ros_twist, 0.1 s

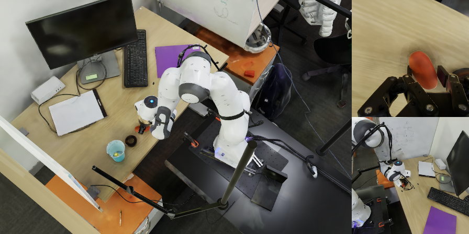R 418 221 22, 19 9 -98, -42 91 0, 51. Camera -263 709 1733, 31 -34 -89, -75 -66 0

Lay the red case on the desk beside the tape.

twist: {linear: {x: 0.003, y: -0.001, z: 0.004}, angular: {x: 0.01, y: -0.04, z: 0.00}}
gripper: {position: 0.011}
